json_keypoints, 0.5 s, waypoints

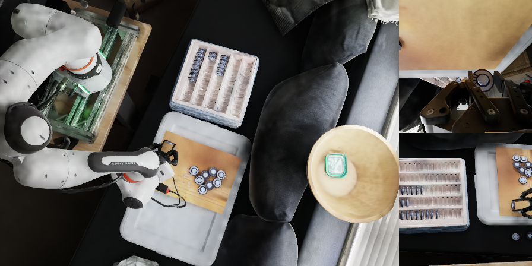R 348 -131 -138, 1 76 -65, -100 5 4, 41. Camera 553 -318 1200, -7 20 -98, 94 34 0
{"arm": {"points": [346.9, -222.3, -59.7, 378.8, -132.8, -139.1, 317.7, -129.6, -136.4]}}

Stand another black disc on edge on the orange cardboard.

{"arm": {"points": [350.6, -209.7, -68.7, 357.8, -117.2, -145.6, 336.3, -117.3, -144.7]}}
